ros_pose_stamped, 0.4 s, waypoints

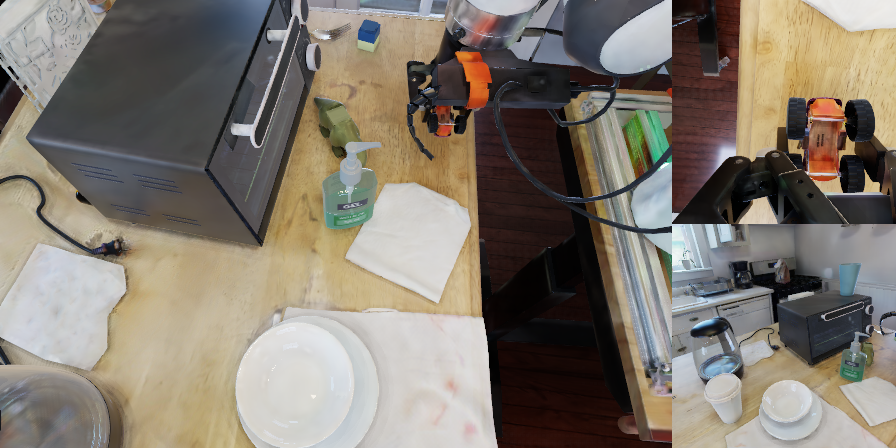R 375 -97 85, 2 -10 -100, 100 5 1, 54. Camera 509 346 574, 2 -46 -89, -100 -7 1
pose: {position: {x: 0.3751, y: -0.0975, z: 0.0851}, orientation: {x: 0.688, y: 0.724, z: -0.029, w: 0.040}}
gripper: {position: 0.0538}

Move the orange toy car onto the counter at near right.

pose: {position: {x: 0.3669, y: -0.0862, z: 0.0889}, orientation: {x: 0.683, y: 0.730, z: -0.028, w: 0.031}}
gripper: {position: 0.0137}
